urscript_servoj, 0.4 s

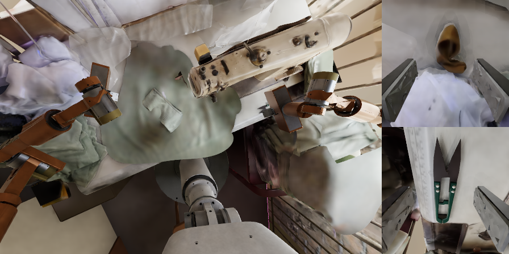R joints 137 -65 -138 -112 52 118 -37, 306 -317 50, 9 -22 -97, 93 36 0, 46. L joints 57 82 -45 -103 -24 124 40, 393 355 70, 9 34 -94, -97 24 -1, 44. Camera 276 73 680, -4 -7 -100, -6 -100 8
servoj([2.3930, -1.1354, -2.4108, -1.9497, 0.9054, 2.0580, -0.6493]) # right
rq_move(115) # right
servoj([0.9875, 1.4258, -0.7833, -1.8045, -0.4168, 2.1585, 0.6992]) # left
rq_move(122) # left

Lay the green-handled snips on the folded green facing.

servoj([2.3849, -1.1263, -2.4023, -1.9567, 0.9020, 2.0590, -0.6723]) # right
rq_move(118) # right
rq_move(121) # left
